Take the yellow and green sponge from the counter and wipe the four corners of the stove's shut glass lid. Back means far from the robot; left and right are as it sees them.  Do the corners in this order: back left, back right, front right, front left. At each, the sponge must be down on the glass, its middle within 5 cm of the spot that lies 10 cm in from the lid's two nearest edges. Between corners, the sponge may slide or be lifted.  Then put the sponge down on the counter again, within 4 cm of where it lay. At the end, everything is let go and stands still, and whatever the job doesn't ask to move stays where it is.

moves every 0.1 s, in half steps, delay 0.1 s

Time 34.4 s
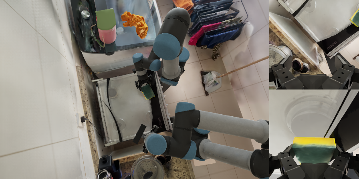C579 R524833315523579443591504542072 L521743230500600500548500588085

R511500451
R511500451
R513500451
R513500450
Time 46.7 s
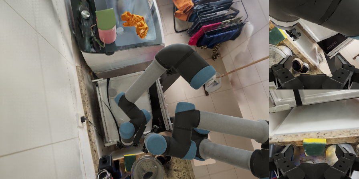C579 R491789211500591458600504508085 L521743230500600500548500588085

hold
hold
hold
hold
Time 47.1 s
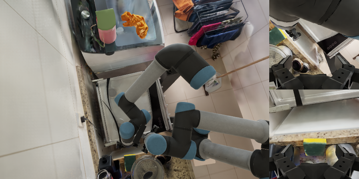C579 R491789210500591458600504508085 L521743230500600500548500588085

hold
hold
hold
hold
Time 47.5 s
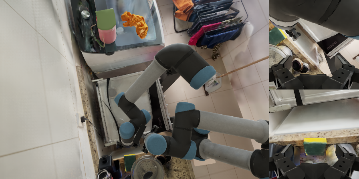C579 R491789210500591458600504508085 L521743230500600500548500588085

hold
hold
hold
hold
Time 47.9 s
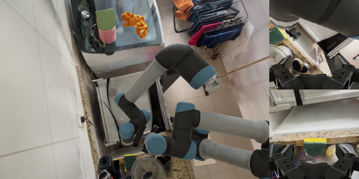C579 R491789210500591458600504508085 L521743230500600500548500588085

done
